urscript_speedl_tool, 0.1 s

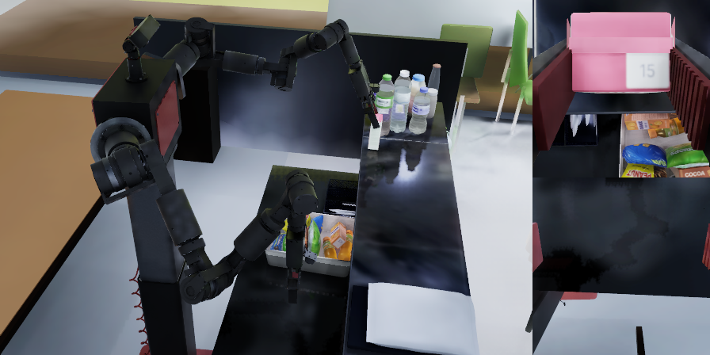R 76 1133 1120, 1 100 1, -14 1 -99, 86. L 386 984 1792, 41 91 -8, -19 0 -98, 44. Camera 1513, 0 56 83, 100 0 0

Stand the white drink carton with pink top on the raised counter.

speedl(in_tool([0.000, 0.000, 0.000, 0.00, 0.00, 0.00]), a=5) # right
rq_move(0) # right
speedl(in_tool([0.000, 0.000, 0.000, 0.00, 0.00, 0.00]), a=5) # left
rq_move(141) # left
